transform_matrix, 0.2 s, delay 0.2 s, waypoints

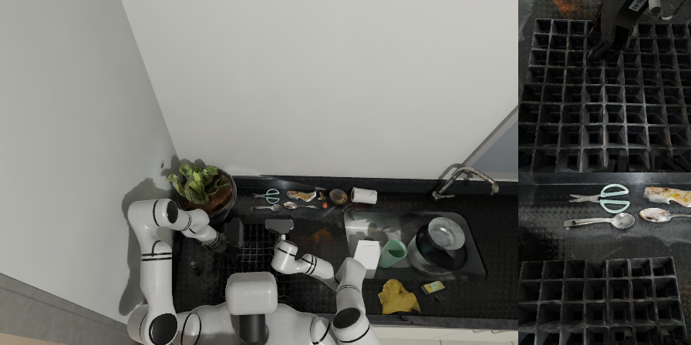R 355 -81 98, 42 1 -91, 3 -100 1, 33. L 301 79 98, 1 -38 -92, -100 -3 0, 31. Camera -91 -10 1283, 56 2 -83, 3 -100 0
right matrix: 0.909 0.031 0.415 0.355 0.031 -1.000 0.007 -0.081 0.415 0.007 -0.910 0.098; gripper: 0.033
left matrix: 0.031 -0.999 0.008 0.301 -0.923 -0.032 -0.384 0.079 0.384 0.004 -0.923 0.098; gripper: 0.031

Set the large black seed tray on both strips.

right matrix: 0.909 0.031 0.416 0.357 0.031 -0.999 0.006 -0.078 0.416 0.008 -0.909 0.089; gripper: 0.012
left matrix: 0.031 -0.999 0.010 0.302 -0.926 -0.032 -0.375 0.083 0.375 0.002 -0.927 0.088; gripper: 0.012
